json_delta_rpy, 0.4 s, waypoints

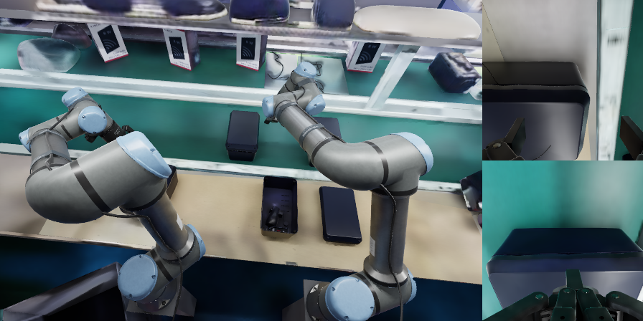R 711 -52 164, -1 38 -93, -100 0 1, 0. L 455 485 171, -4 -35 -94, 99 -10 -1, 88. Camera -117 6 1022, 57 4 -82, 9 -100 2

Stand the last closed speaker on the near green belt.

{"right": {"position": {"x": -0.2, "y": 0.1, "z": 0.1}, "rotation": {"roll": 0.0, "pitch": 0.0, "yaw": -0.1}}, "left": {"position": {"x": -88.0, "y": 27.7, "z": -3.6}, "rotation": {"roll": -1.5, "pitch": -0.2, "yaw": -2.2}}}
